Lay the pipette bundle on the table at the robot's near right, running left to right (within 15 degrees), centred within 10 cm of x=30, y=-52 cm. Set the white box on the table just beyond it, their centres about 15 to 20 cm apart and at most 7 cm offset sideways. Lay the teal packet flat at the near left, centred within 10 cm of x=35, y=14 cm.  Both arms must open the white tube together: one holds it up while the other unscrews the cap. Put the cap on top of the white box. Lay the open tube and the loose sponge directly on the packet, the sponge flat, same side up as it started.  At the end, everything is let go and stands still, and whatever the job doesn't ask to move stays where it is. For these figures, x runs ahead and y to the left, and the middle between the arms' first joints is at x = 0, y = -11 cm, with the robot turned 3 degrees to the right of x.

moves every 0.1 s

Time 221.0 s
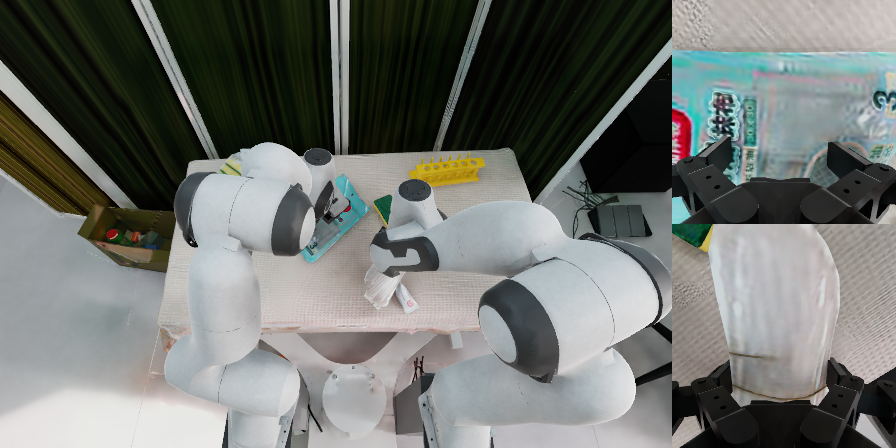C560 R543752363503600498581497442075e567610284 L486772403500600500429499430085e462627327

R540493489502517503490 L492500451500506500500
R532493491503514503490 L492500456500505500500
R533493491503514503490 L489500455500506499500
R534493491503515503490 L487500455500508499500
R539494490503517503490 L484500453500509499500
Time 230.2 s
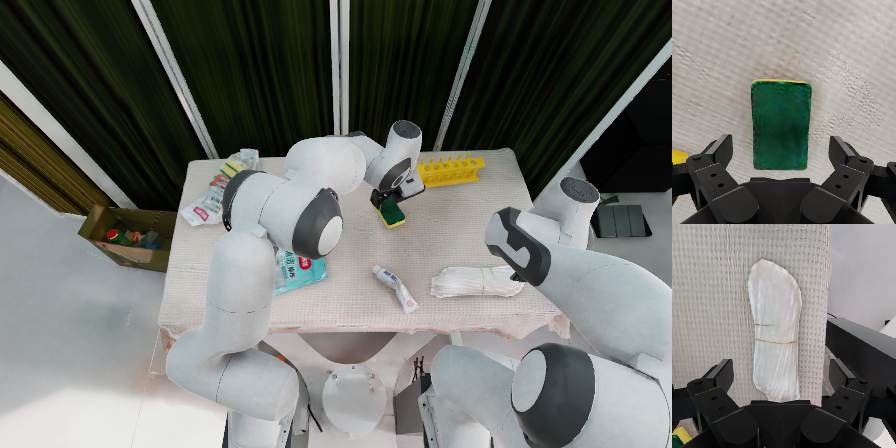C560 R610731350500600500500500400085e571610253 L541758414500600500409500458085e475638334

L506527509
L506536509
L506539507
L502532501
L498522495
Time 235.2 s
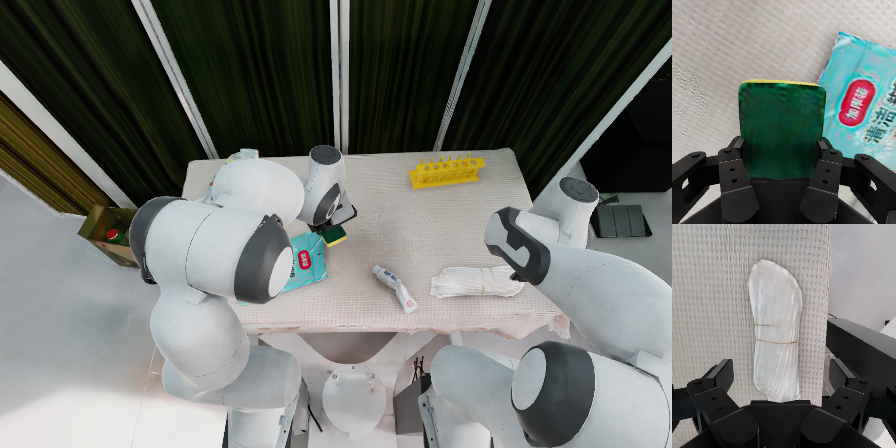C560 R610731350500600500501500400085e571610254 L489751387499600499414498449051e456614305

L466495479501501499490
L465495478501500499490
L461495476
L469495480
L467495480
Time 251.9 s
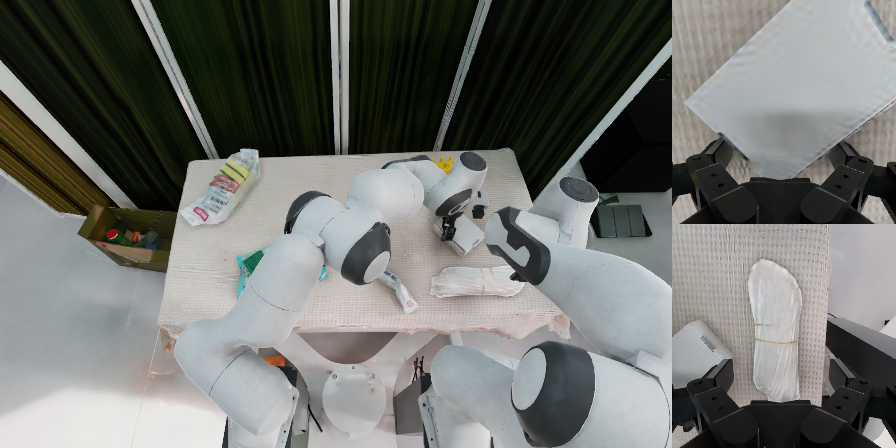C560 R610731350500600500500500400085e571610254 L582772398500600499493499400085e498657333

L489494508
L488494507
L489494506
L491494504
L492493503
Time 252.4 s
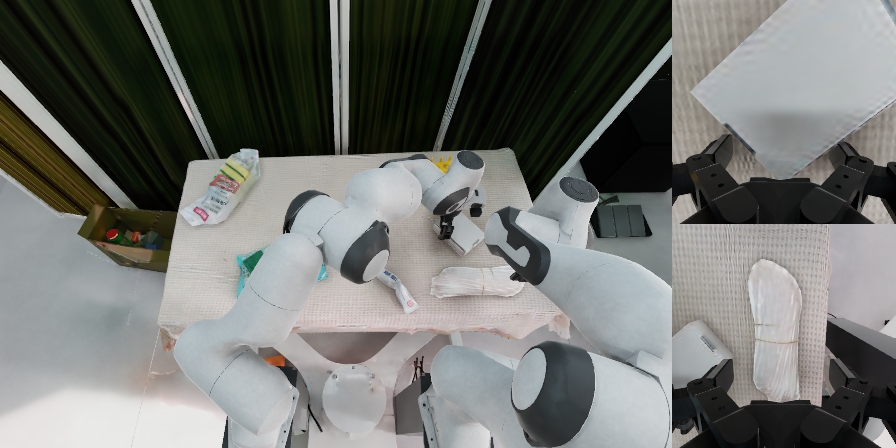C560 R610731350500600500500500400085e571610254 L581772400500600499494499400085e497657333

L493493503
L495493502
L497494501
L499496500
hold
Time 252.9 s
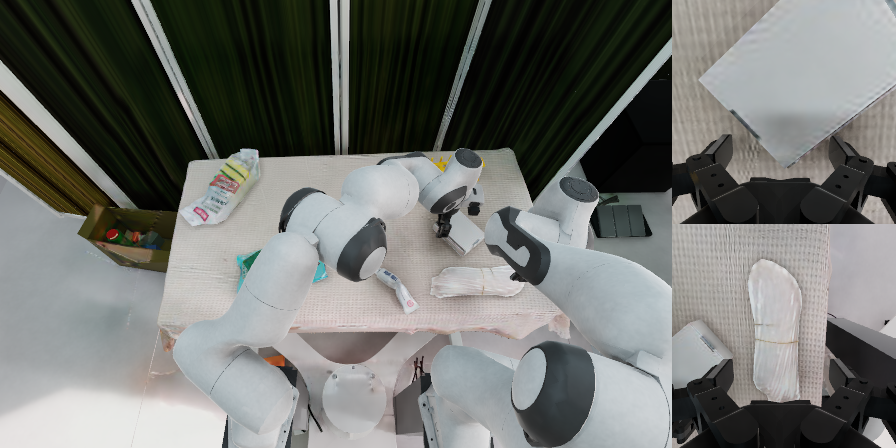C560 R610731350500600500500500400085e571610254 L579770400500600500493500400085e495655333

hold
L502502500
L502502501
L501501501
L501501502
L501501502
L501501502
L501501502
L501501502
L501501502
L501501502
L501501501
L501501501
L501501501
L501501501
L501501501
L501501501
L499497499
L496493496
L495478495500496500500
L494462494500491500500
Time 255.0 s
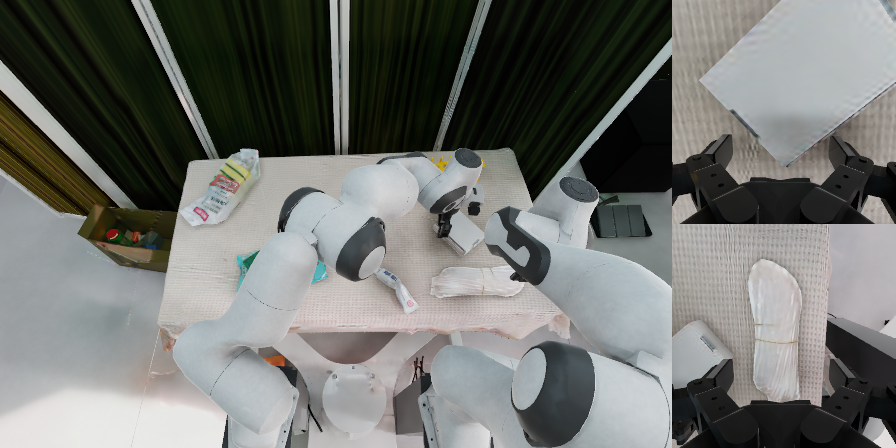C560 R610731350500600500501500400085e571610254 L579769400501600501493501400085e495654333

L493454493499483501500
L491452491498477501500
L487458485497473502479
L484466481497471502479
L483477477497470502481
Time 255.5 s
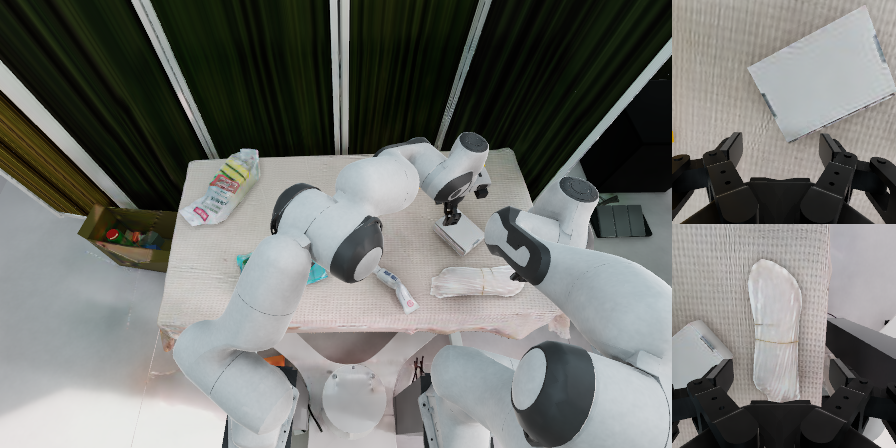C560 R610731350500600500501500400085e571610254 L579755402502600502520502402066e493647329

L482483475497470502500
L477488470497470502500
L473490467498470501500
L470491465498470501500
L468490463499470500500
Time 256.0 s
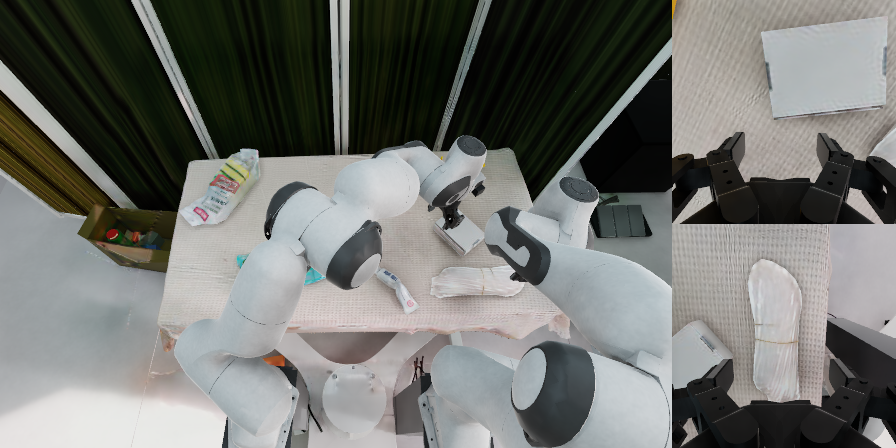C560 R610731350500600500501500400085e571610254 L574753395500600501552501415064e491640324

L467490463499469500500
L466489462499469500500
L466489462499469500500
L466490462499469499500
L467490462499469499500
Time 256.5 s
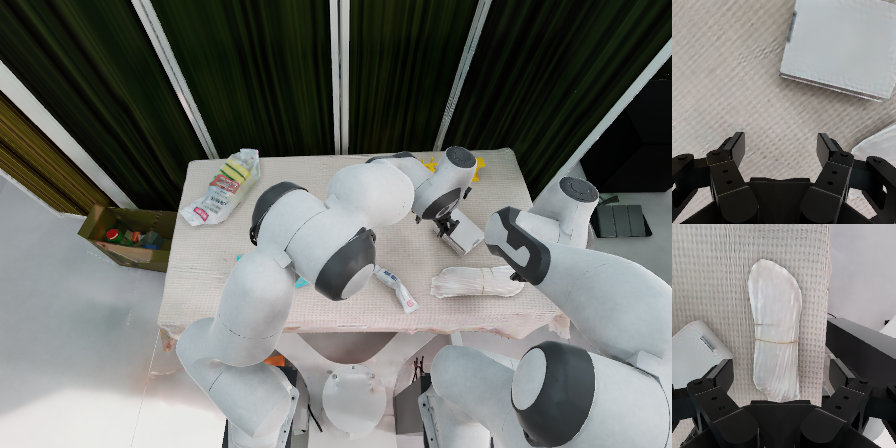C560 R610731350500600500501500400085e571610254 L566752386499600501579501439064e488632317

L467491462499469499500
L468490464499470499500
L469490465499470499500
L470490466499469499500
L470491466499469499500
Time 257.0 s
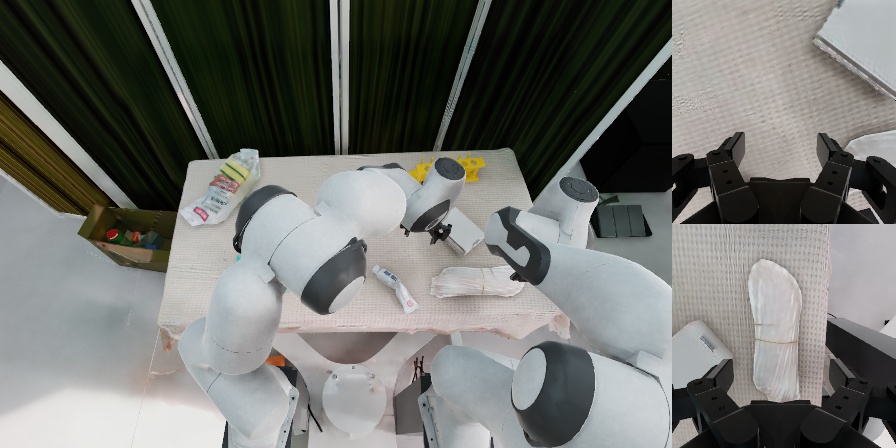C560 R610731350500600500501500400085e571610254 L558751378499600501595502470064e484625311

L471491466499469499500
L471492466499469498500
L471492466499469498500
L471492466499469498500
L471491466499469498500
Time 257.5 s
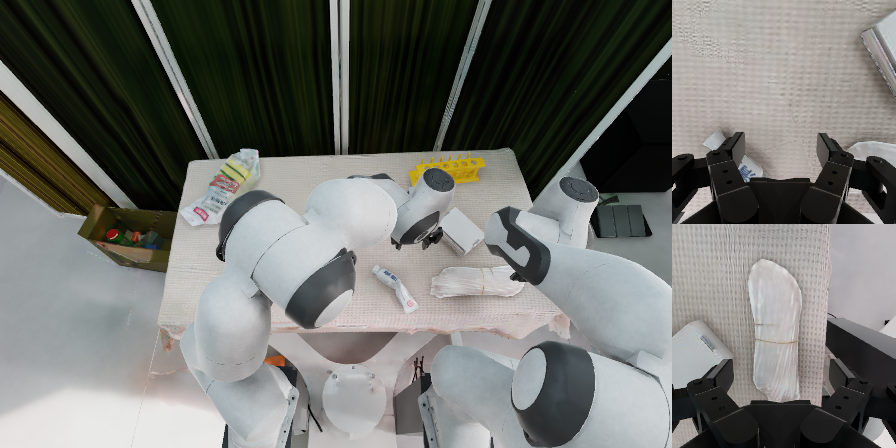C560 R610731350500600500501500400085e571610254 L550750370499600501600501505064e479620305

L472491466499469498500
L472491466499469498500
L471491466499469498500
L471492466499469498500
L471492466499469498500
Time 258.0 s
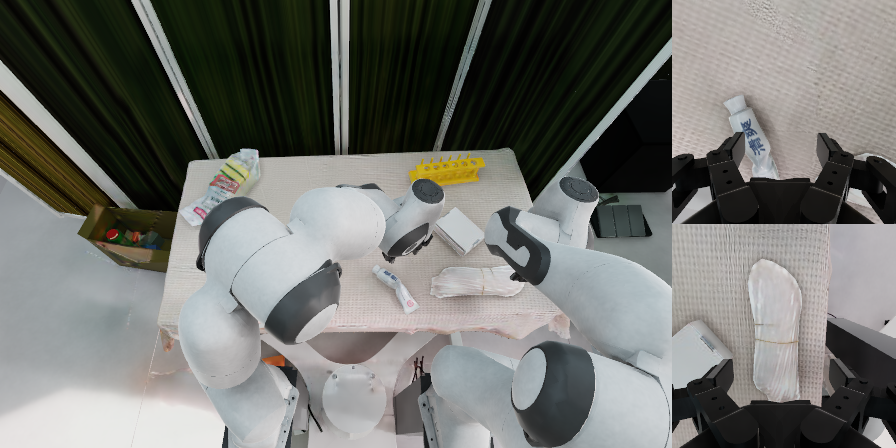C560 R610731350500600500501500400085e571610254 L543749363498600501592501540064e474616299

L474496469499469498500
L477500472499469498500
L482505478499475498500
L487508483499481498500
L490509486498486498500
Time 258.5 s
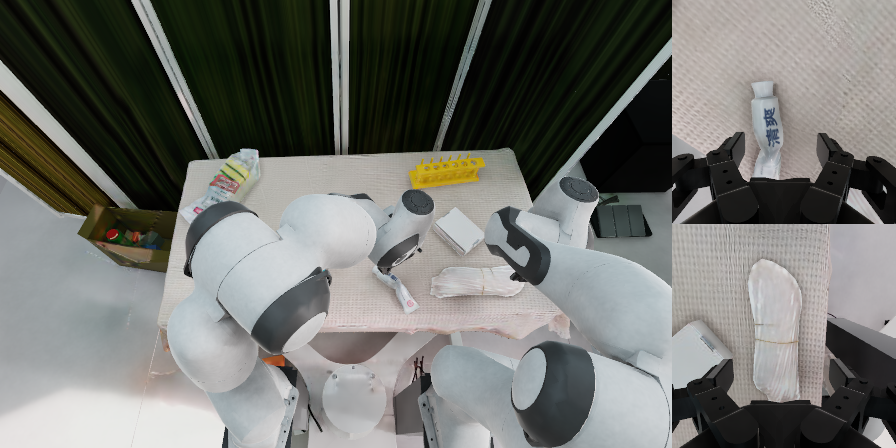C560 R610731350500600500501500400085e571610254 L539751357499600502577500564064e471614297

L492509488498488499500
L494509489498490499500
L495511490499490499500
L496513491499490499500
L496512491498492499500
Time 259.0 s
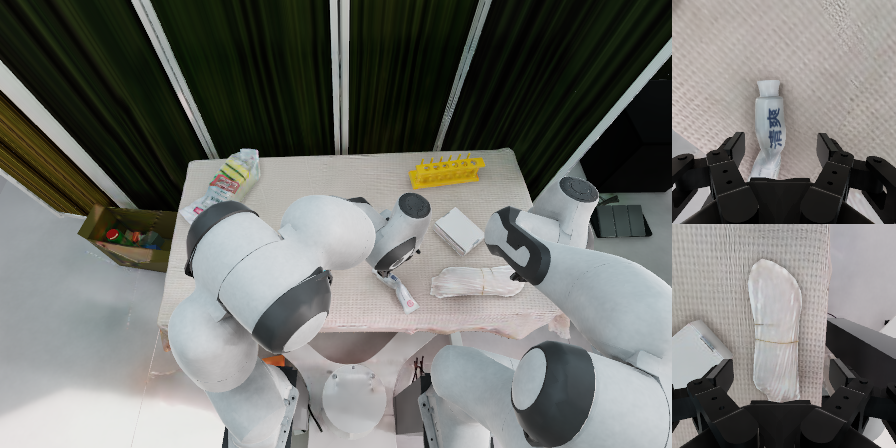C560 R610731350500600500501500400085e571610254 L538753357499600502572499569064e472615297

L496510491498493499500
L496508492498494499500
L496506492499495500500
L496505492499495500500
L496505492499495500500
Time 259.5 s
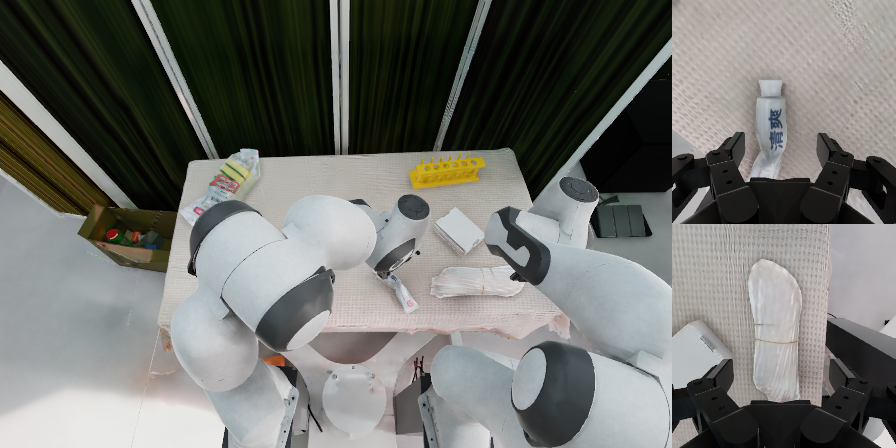C560 R610731350500600500501500400085e571610254 L537754356499600501570500571064e472615297

L497504493499496500500
L498503495
L499501497
hold
hold
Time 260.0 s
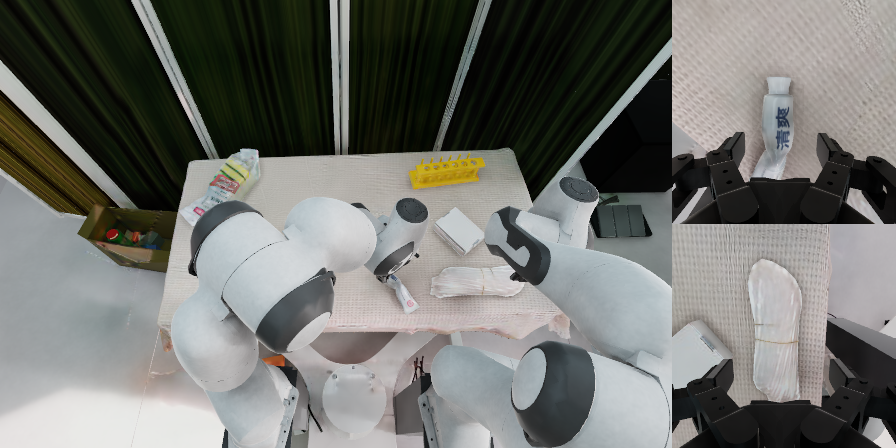C560 R610731350500600500501500400085e571610254 L537756355499600500568500573064e473615297

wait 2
L503513502
L505528503
L505530503
L504535502
L504535501
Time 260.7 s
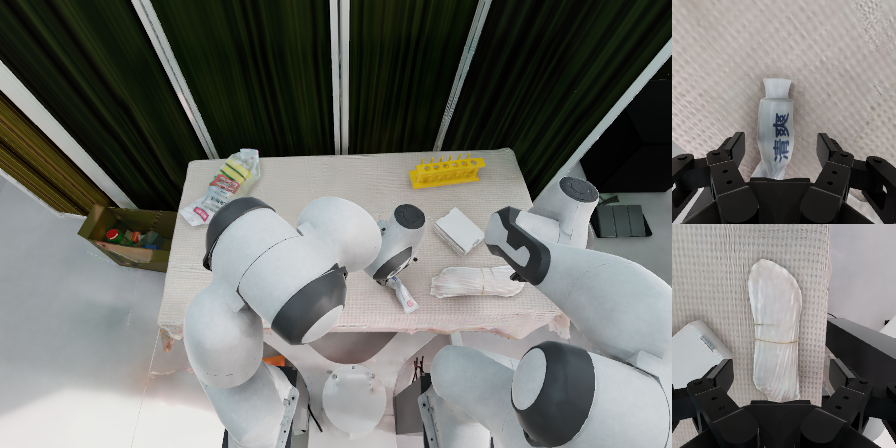C560 R610731350500600500501500400085e571610254 L537763355500600501567500574064e477618300

L501528499
L498522496
L499513497
L501506497
L502502498
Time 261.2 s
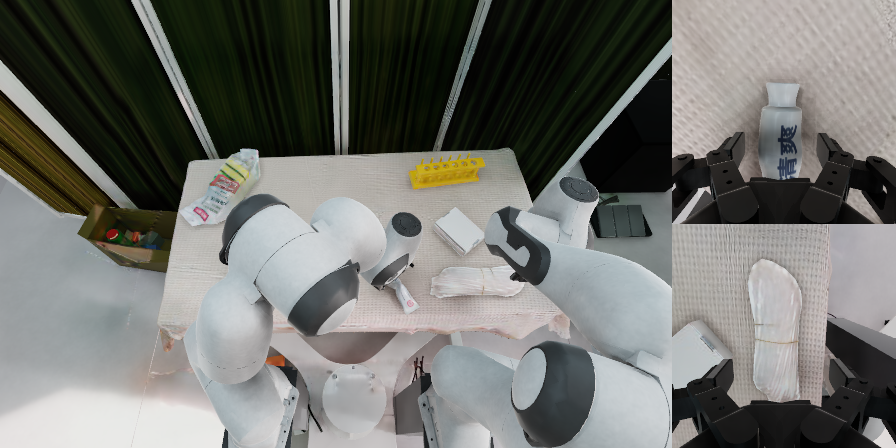C560 R610731350500600500501500400085e571610254 L536770354499600501567500574064e481620303

L502500498
L502501498
L502501498
L502501498499502499460
L501501499499502499460
L500501501499502499460
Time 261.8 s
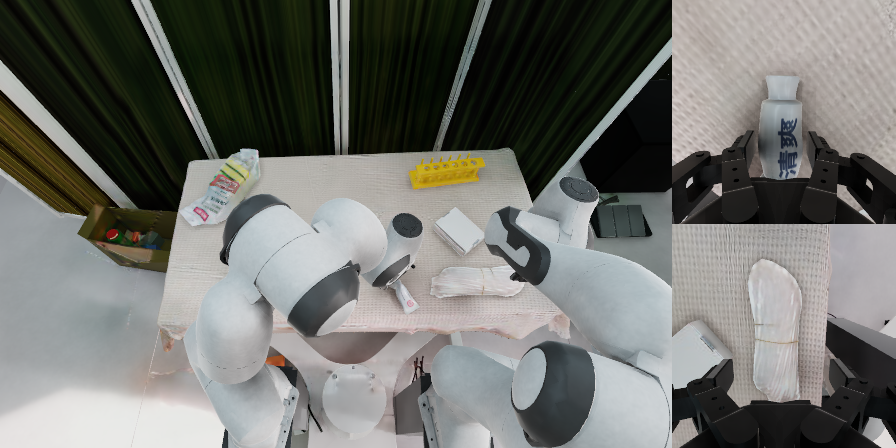C560 R610731350500600500501500400085e571610254 L537770353500600500568500574040e481620303

L498501502500501500460
L498501503500501500467
L498501502500500500469
L498501502500500500469
L498501502500500500469
L498501502
L498501502
L498501502
L498501502
L498501502
L498501502
L498501502
L498501502
L494486500501503500490
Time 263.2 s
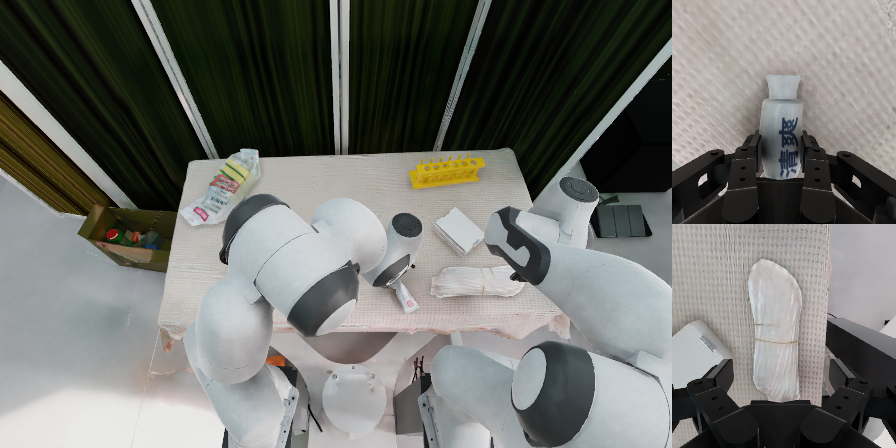C560 R610731350500600500501500400085e571610254 L537769353500600500568500573031e481620303

L491472497502506500490
L490468496502506500490
L490463496504512499490
L490462496506518499490
L490463497508523498490
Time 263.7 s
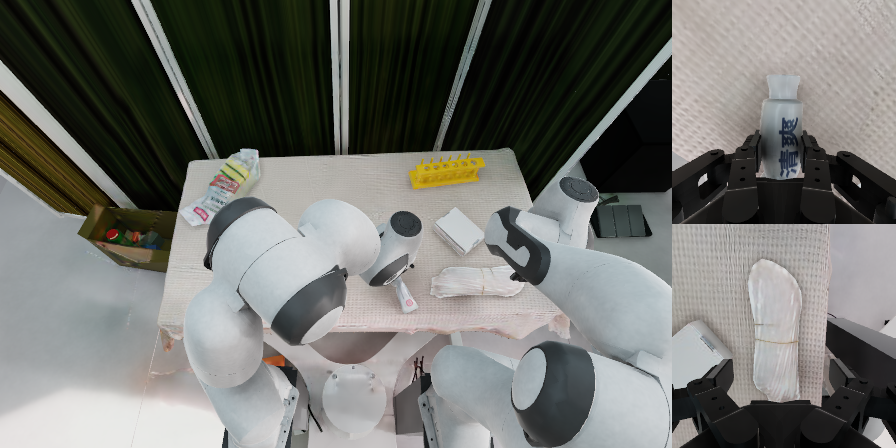C560 R610731350500600500501500400085e571610254 L537763353503600504577495563031e476617299

L490465498509525498490
L490467500510525497490
L490469502510525497490
L490471506510525497490
L490472508510526497490
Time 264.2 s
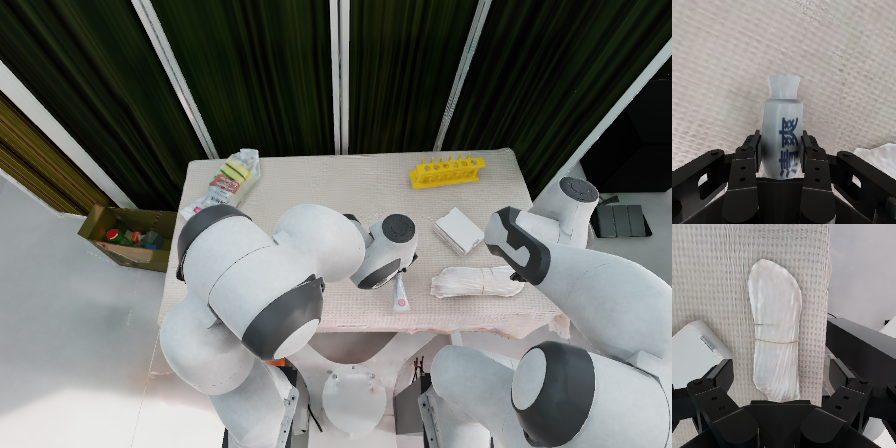C560 R610731350500600500501500400085e571610254 L537754354510599512593486535031e469613294

R492497507496506503471 L493473515510526497490
R484494514492512506471 L496475520510526497490
R477491521489518509472 L496476521510525497490
R474490527486521509487 L495478520509525497490
R474492530485522509500 L493479517509524497490
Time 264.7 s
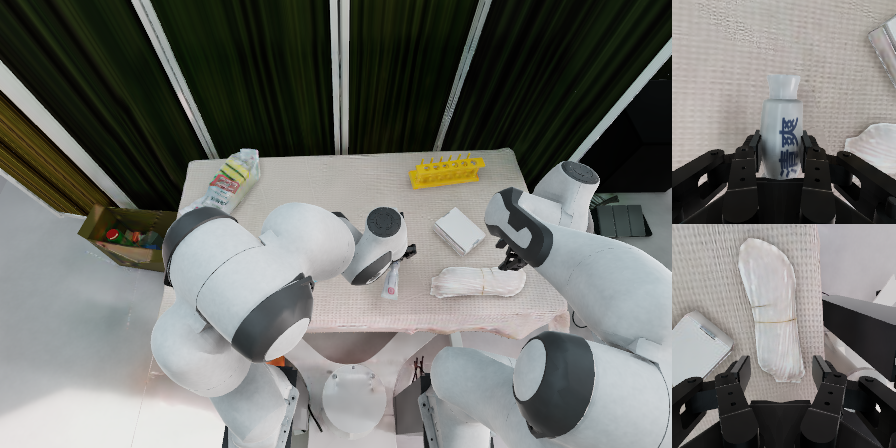C560 R603727353490599492485491401056e572609258 L537748362519596519598481500031e466612293

R474494530484522509500 L492479516509524497490
R475495530484522510500 L491478515509524497490
R475494529484522510500 L492478514509525496490
R475493529484522510500 L493477514509525496490
R475492529484522510500 L495477513509526496490
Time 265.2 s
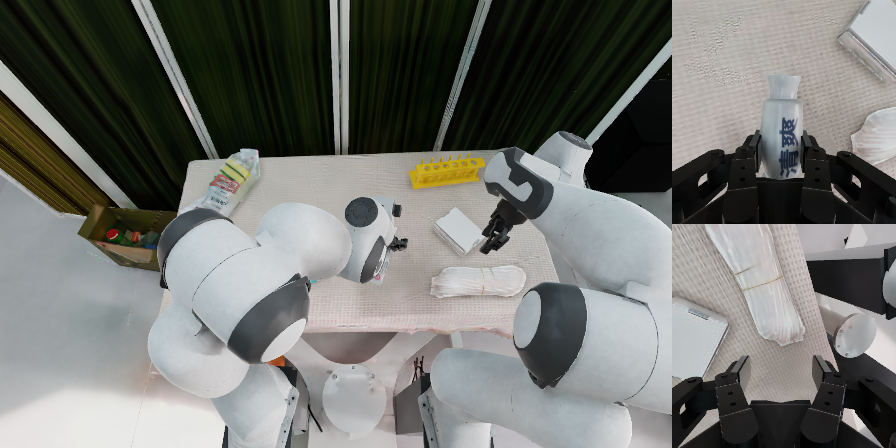C560 R593723362473594480463471412056e576609273 L533745369529593522592479468031e465612293

R474492529484522510500 L500476512509526496490
R474492529484522509500 L504475513508527495490
R474492529483521509500 L506475514508527495490
R473492529483521509500 L507475515507527494490
R473491529483521510500 L506475515506526494490
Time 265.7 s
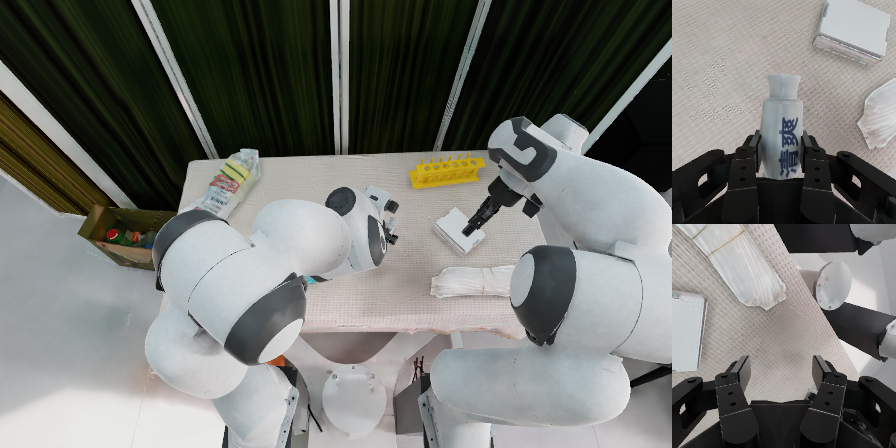C560 R582719371455585474447451431056e578610285 L531740376538590522576483437031e464611292

R473491529484521510500 L506475516506526494490
R474491529484521509500 L505474516506526494490
R474491528484521509500 L504474517506526493490
R474490527483521509500 L504474516506526493490
R473490527483521510500 L503473516506526493490
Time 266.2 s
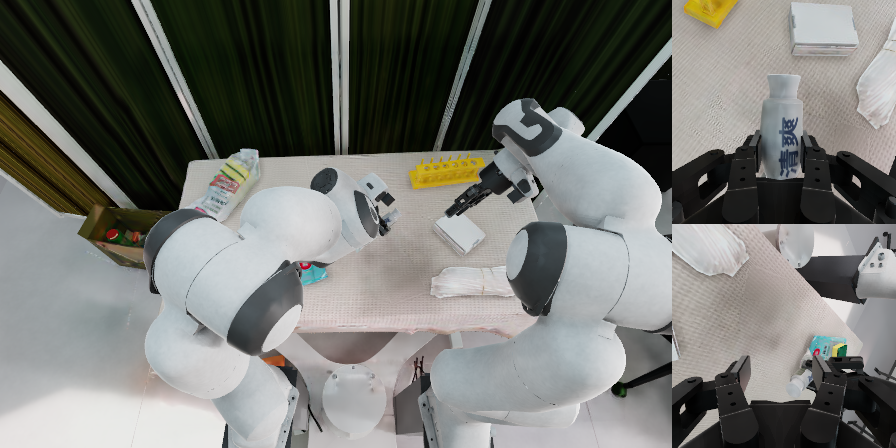C560 R572715380437574475440433456056e580612295 L530736382547587516550488414031e462611294

R473491526483521510500 L503474516507526493490
R473492525483521510500 L504474516507526493490
R472495523483521510500 L503475517507527493490
R471496521484520510500 L503476517507527494490
R470499517484520510500 L502478518507527494490
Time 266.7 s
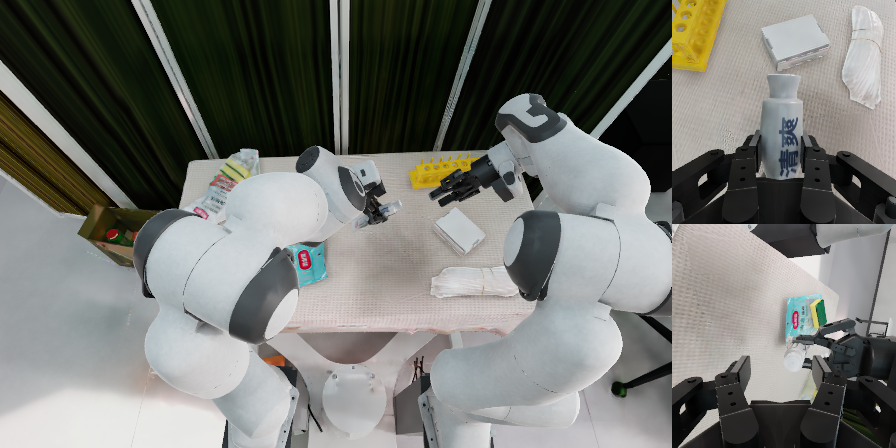C560 R562713388422560482442420485056e581614300 L529729388557582508519496402031e460612296

R469501514483520510500 L501481519507527496490
R469505510484519509500 L501488515504519498490
R472508506485518508500 L502494510501512500490
R476509504487516506500 L503498505499507500490
R480509503489513505500 L503499501499505501490
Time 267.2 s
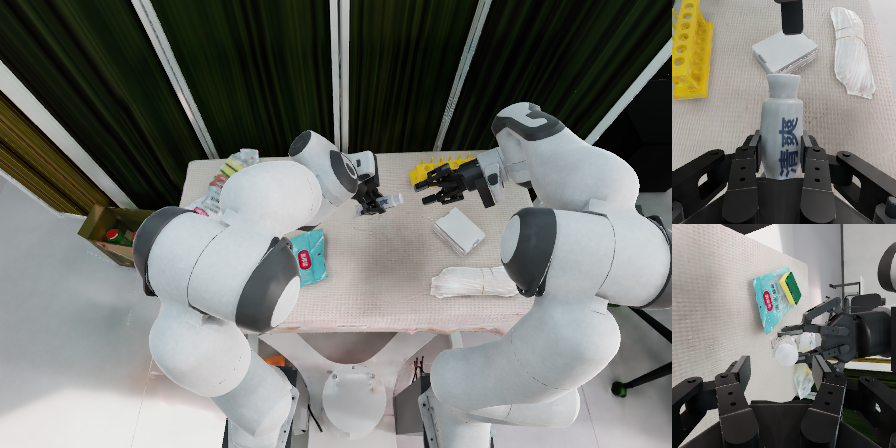C560 R552713392413548491452413509056e581615302 L529726392560580503503502400031e460612298

R483509502491511503500 L502499501499504501490
R486508501492509502500 L502497501499504500490
R487507501493509502500 L502497501498503500490
R487506501493508502500 L501498502
R487506501493508502500
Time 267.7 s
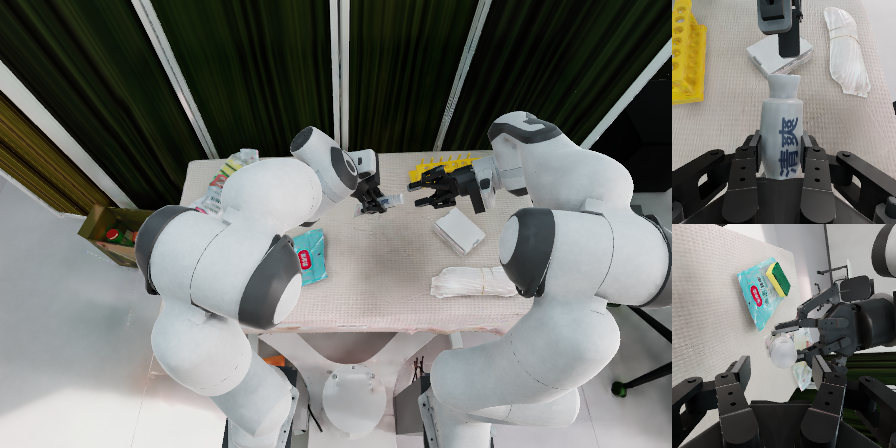C560 R548715392410543497457412520056e580615302 L530725393560580500499501400031e460612299

R488506500494507501500
R491505500495505500500
R493503499496504500500
R495501500497503500500
R496501500497503499500
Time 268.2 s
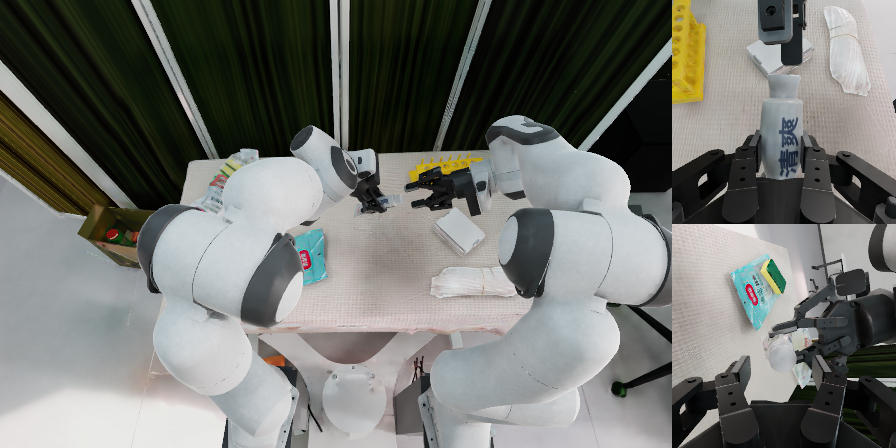C560 R546716392409542499459412523056e580615302 L530726393560580500498501400031e460613299

R496501500497503499500
R496501500497502499500
R496501499498502499500
R497500498
R499499498
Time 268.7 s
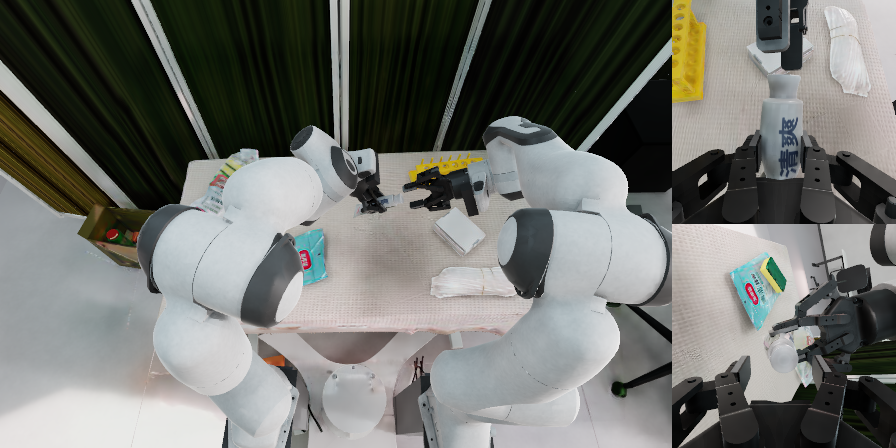C560 R545717393409542499459413526056e580615302 L529726393560580500499500400031e460613299

R500498498
R501497499
R501497499
R501498499
hold
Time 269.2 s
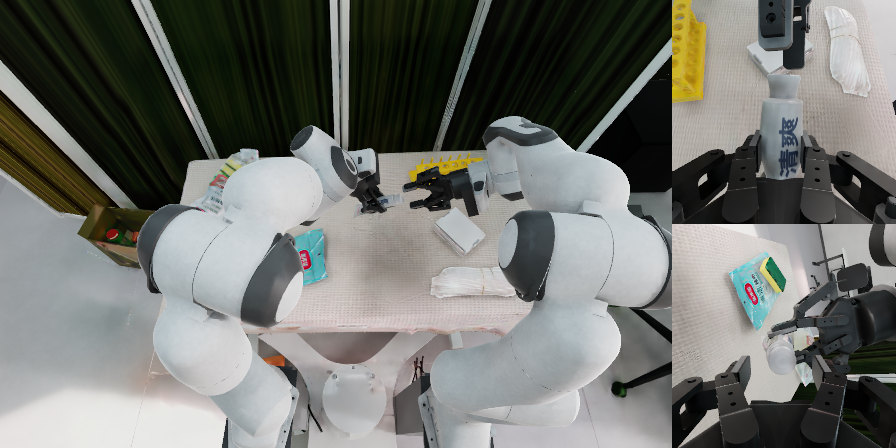C560 R545716392410543500459413526056e579615301 L529726393560580500499500400031e460613299

hold
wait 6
R494503502
R488506503
R484508503
R482509502
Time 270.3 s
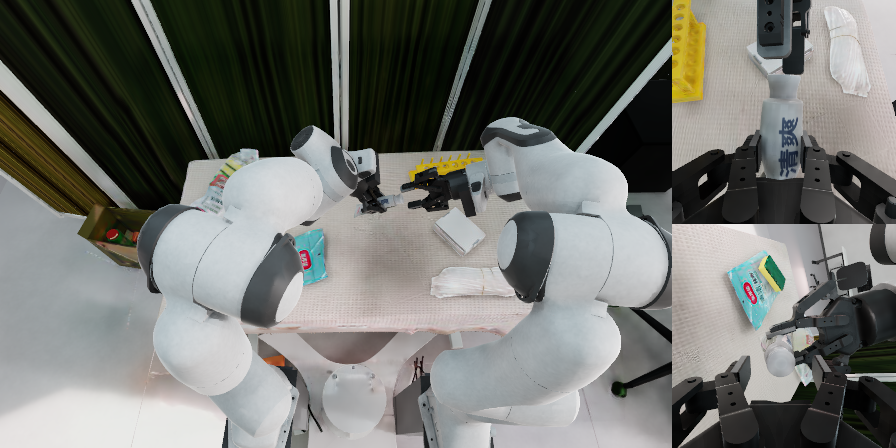C560 R543717392410543501459413526056e579615301 L530726393560580499499500400031e460613299

R485508501
R490506502
R494505502
R496504503
R497504503
R497504502
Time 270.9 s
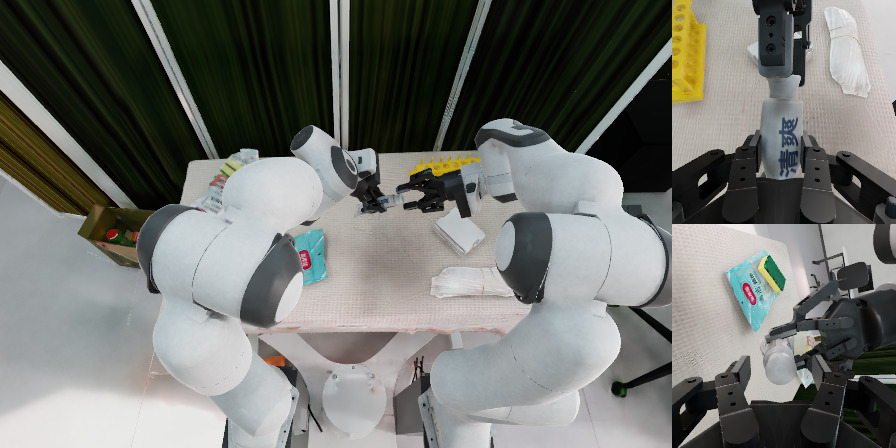C560 R541718392410543500459413526056e578615301 L530725393560580500499500400031e460613299

R497504502500499501460
R497504502500499501460
R498504502500499501460
R499503502500499500461
R500501503501499500474
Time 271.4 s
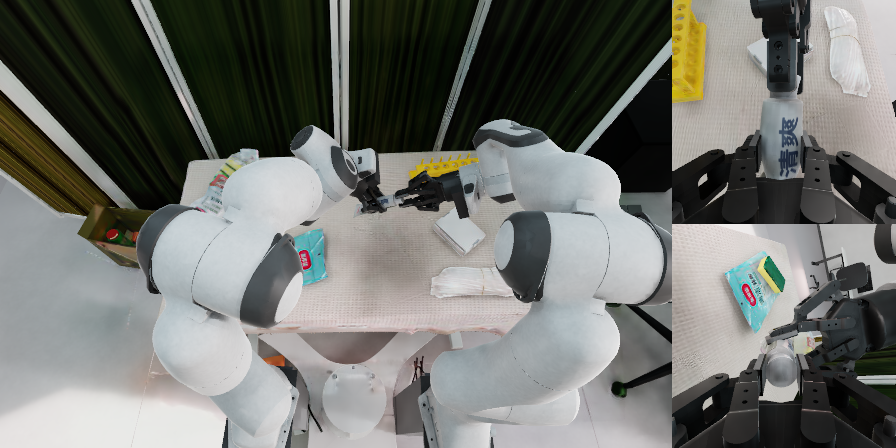C560 R540718392409542500459413527026e578615302 L530726393560580500499500400031e460613299

R501501503501499500474
R501501503501499500474
R501501503
R501501502
R501501502
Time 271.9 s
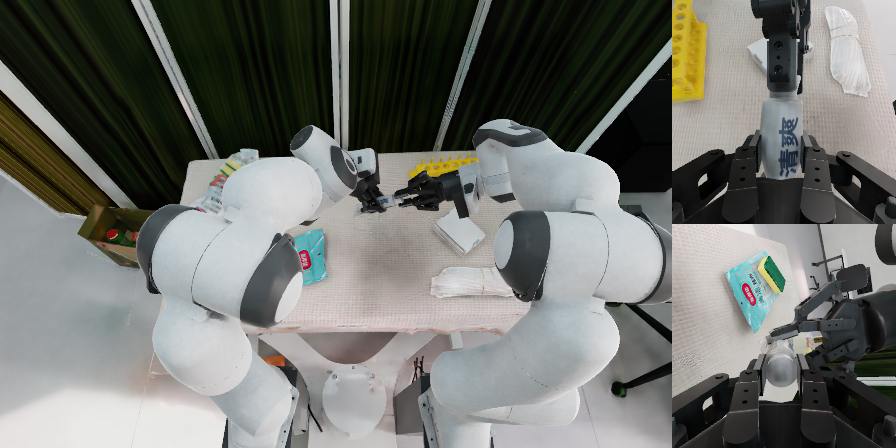C560 R540718392409542500459412526026e578615302 L529726393560580500500500400031e460612299

R501501502
R501501501
R501501501 L501500498
R501501501 L501500498
R501500501 L501500498
R501500501521491499490
R501500501542481499490 L500500498
R501500501555475499490
R501500501544480499490
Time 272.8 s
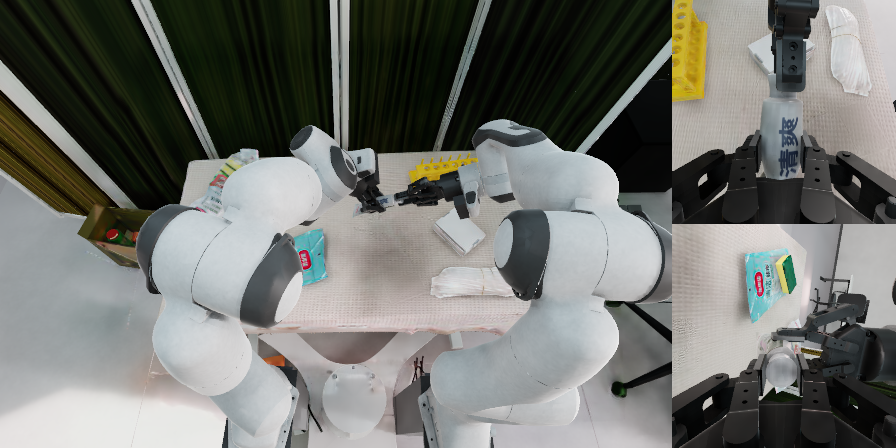C560 R540719392409542499459411483026e578615303 L529726393560580500500500400031e460612299

R501499502548478499490 L500500498
R501498502555475499490
R501497502561472499490 L499500498
R501497502546479499490
R501496502549478499490
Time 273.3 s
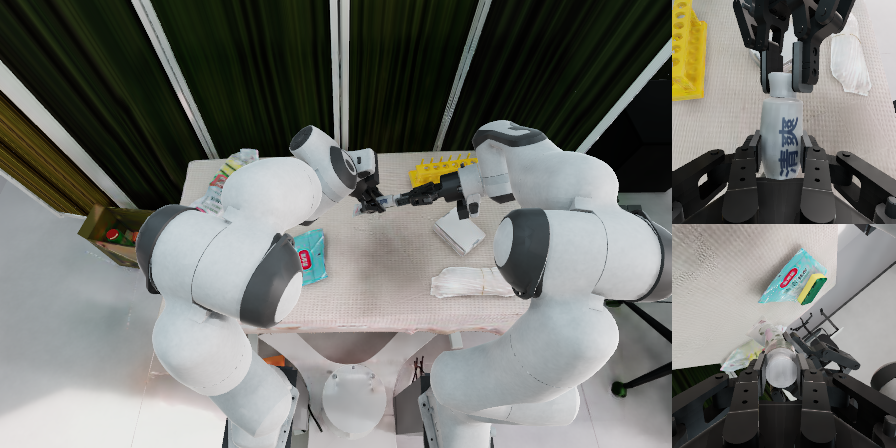C560 R540720392409542499475444421026e579615303 L529726393560580500500500400031e460612299

R501496502555475499490 L499501499
R500496502561472499490 L499501499
R499496501547479499490
R498496501549477499490 L499500499
R497496501555474499490 L499500499
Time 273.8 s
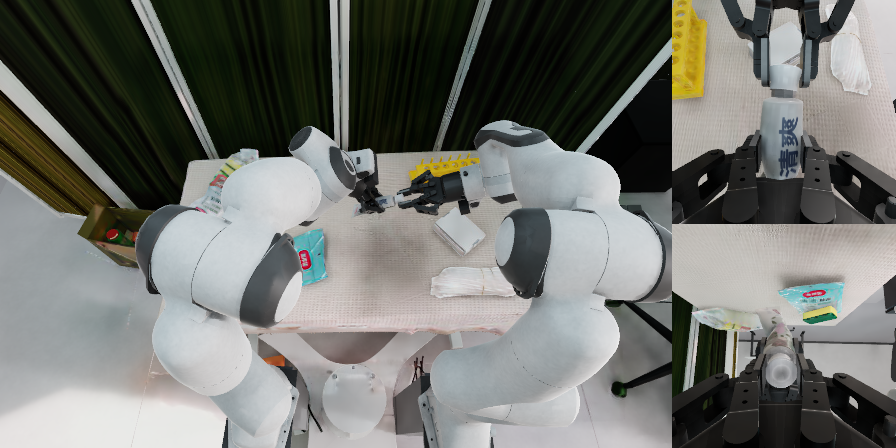C560 R541720393409542500504509401026e579615303 L528726393560580500500500400031e460612299

R497496500560472498490
R497496500546478499490
R497496500548477499490 L499501500
R497496500554474499490
R497496499560472498490
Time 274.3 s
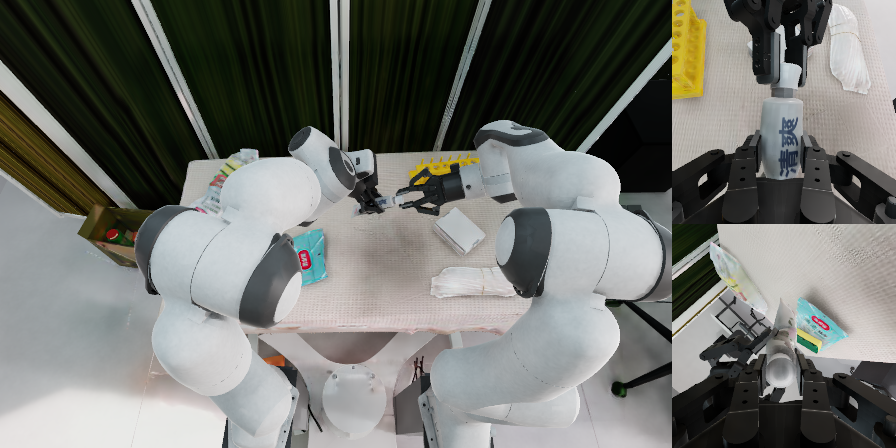C560 R541720393409542500532571437026e579616303 L528726393559580500500500400031e460612299

R497496499545479499490
R498496499548477498490 L500500500
R498496499554474498490
R498496498560472498490
R499496498546478499490
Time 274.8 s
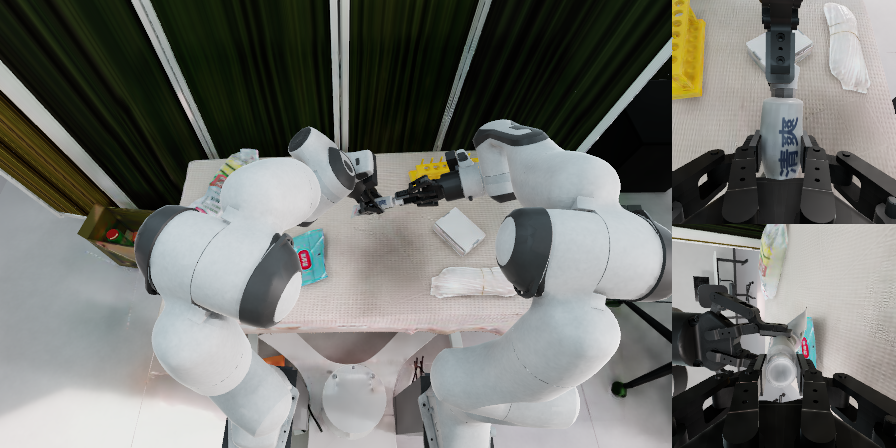C560 R540720393409542500541591510026e579616304 L528726392560580500499500400031e460612299

R499497498548477498490
R500497498554475498490
R500497498541481498490
R500498497524489499490
R504497497510495499490 L498500501
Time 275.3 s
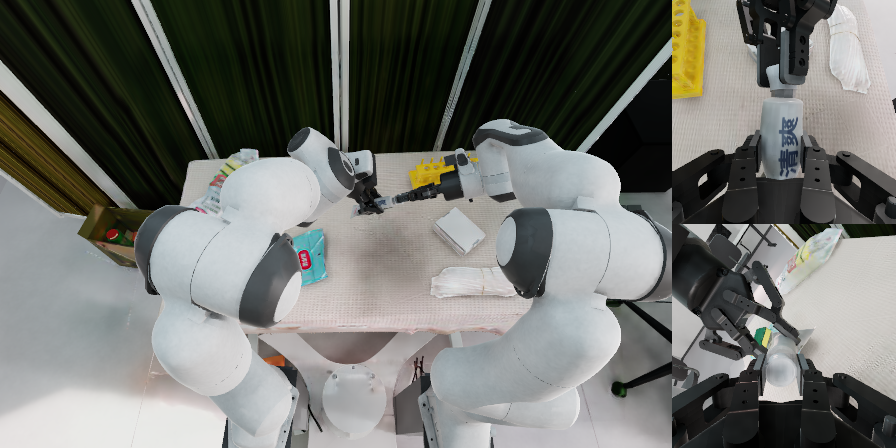C560 R540719393409541500532572562026e580616303 L528726392560580500499500400031e460612299

R507495497504498499490 L495501501
R509494497 L493503501
R512493497 L490504501
R512494497 L490504500
R511494497 L490505500
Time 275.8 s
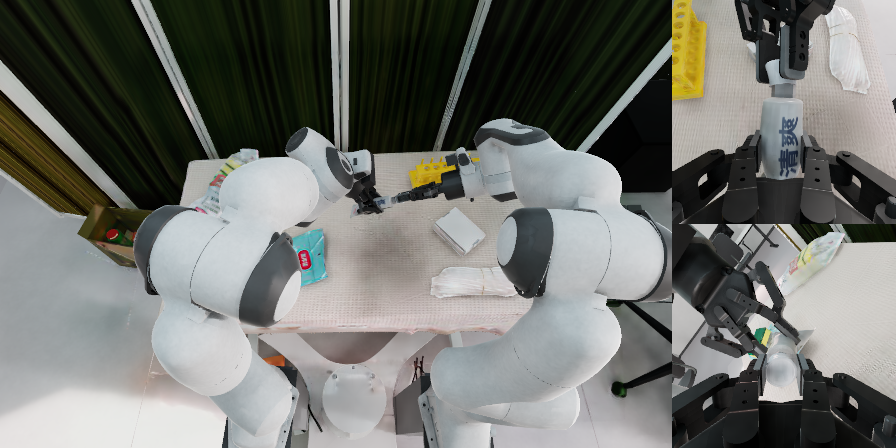C560 R541718394409541500532570564026e580616303 L527726392561579499499500400031e460612299

R510495496 L491505500
R507496494 L492504502
R505497493 L491504503
R505497492 L491504504501498502490
R505497492 L491504504501498502490
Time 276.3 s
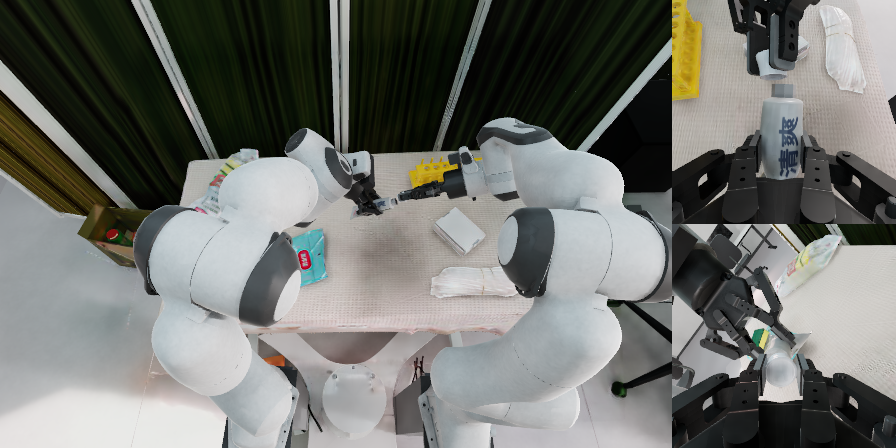C560 R542718395409541501532570564026e580616303 L527727392561579498498499400031e460612299

R504497493 L492503504
R502496494 L494502504
R500495495 L497501502
R499495496
R499496497
